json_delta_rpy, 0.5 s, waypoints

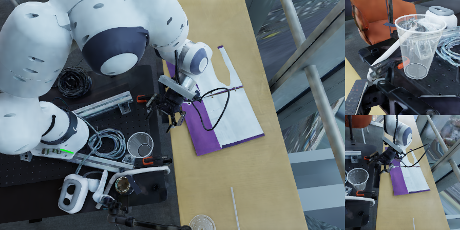R 333 -5 96, -60 -74 -30, -78 63 0, 88. Camera 371 -241 913, 3 32 -95, 100 -10 0

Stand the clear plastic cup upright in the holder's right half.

{"arm": {"position": {"x": -43.6, "y": -51.9, "z": -27.0}, "rotation": {"roll": 0.1, "pitch": -0.1, "yaw": 0.1}}}
